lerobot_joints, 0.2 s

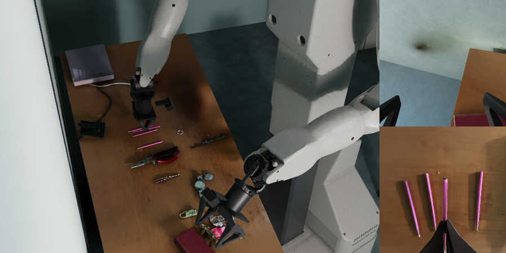R joints -21 -48 66 71 70 32 38, 411 -359 48, 0 0 -100, 31 95 0, 3. L joints -6 8 -1 -97 0 40 0, 591 269 282, 77 5 -63, -3 -99 -12, 89. Torso joints -38. Base. Camera 1136 972 1544, -40 -59 -70, -82 57 0
{"right_j1.pos": -20.6, "right_j2.pos": -48.4, "right_j3.pos": 66.0, "right_j4.pos": 71.3, "right_j5.pos": 69.6, "right_j6.pos": 31.5, "right_j7.pos": 37.6, "right_grip.pos": 3, "left_j1.pos": -6.0, "left_j2.pos": 7.6, "left_j3.pos": -1.0, "left_j4.pos": -96.8, "left_j5.pos": 0.5, "left_j6.pos": 40.2, "left_j7.pos": 0.2, "left_grip.pos": 99, "t1.pos": -37.7, "forward.pos": 0.0, "left.pos": 0.0, "turn_left.pos": 0.0}

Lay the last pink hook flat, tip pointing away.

{"right_j1.pos": -22.9, "right_j2.pos": -45.0, "right_j3.pos": 68.0, "right_j4.pos": 67.0, "right_j5.pos": 73.8, "right_j6.pos": 33.7, "right_j7.pos": 33.9, "right_grip.pos": 0, "left_j1.pos": -6.0, "left_j2.pos": 7.6, "left_j3.pos": -1.0, "left_j4.pos": -96.8, "left_j5.pos": 0.5, "left_j6.pos": 40.2, "left_j7.pos": 0.2, "left_grip.pos": 99, "t1.pos": -37.7, "forward.pos": 0.0, "left.pos": 0.0, "turn_left.pos": 0.1}
